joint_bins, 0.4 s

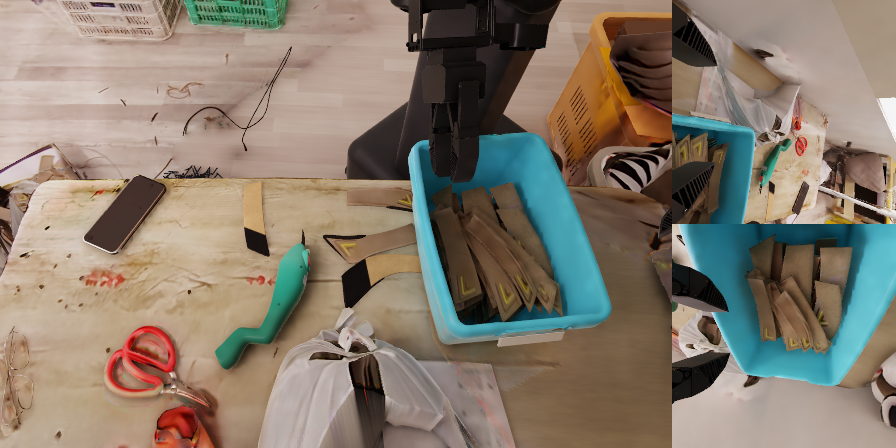R joints -14 -18 71 -121 85 15 63, 268 175 226, 42 59 -69, 31 62 72, 45. L joints 37 11 58 -141 7 41 -70, 267 435 319, 75 -32 -57, -41 -91 -2, 94. Camera 609 315 723, -30 -34 -89, -75 67 0

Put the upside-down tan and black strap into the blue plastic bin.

143 125 93 123 86 172 134 123 128 128 128 128 128 128 128 255
